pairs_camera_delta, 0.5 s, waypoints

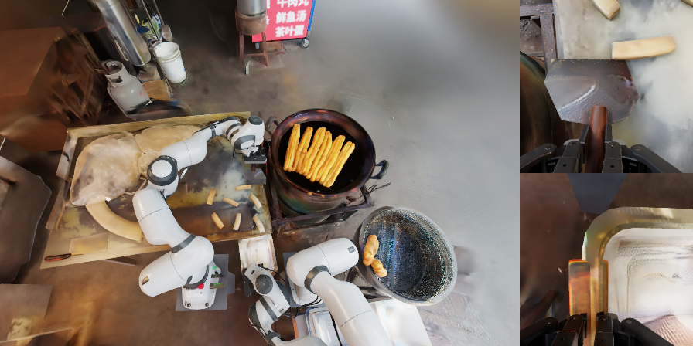R 12 552 1190, -2 34 94, -15 -93 34, 11. L -37 -46 1326, -5 58 82, -100 1 -7, 20. Camera 1335, 0 -46 -89

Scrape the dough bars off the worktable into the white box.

R: position x=+1 y=-1 z=+0 rotation rx=+0.3 ry=-0.2 rz=+0.0 grip=-11 | L: position x=+0 y=+53 z=-28 rotation rx=+1.7 ry=+1.8 rz=+4.2 grip=-20
